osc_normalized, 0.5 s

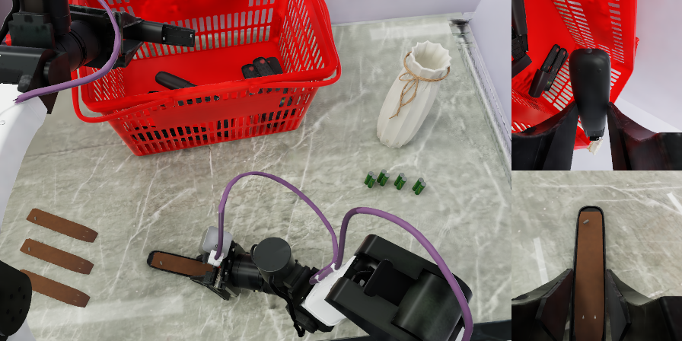R 239 105 18, 24 93 -26, 97 -25 1, 35. L 547 192 295, 80 -17 -57, 56 -12 82, 32. Camera 14 0 870, 44 0 -90, -1 -100 0

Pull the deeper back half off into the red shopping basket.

[0.000, 0.000, 0.000, 0.000, 0.000, 0.000, 1.00, 0.003, -0.017, 0.003, -0.003, -0.005, -0.008, 0.01]
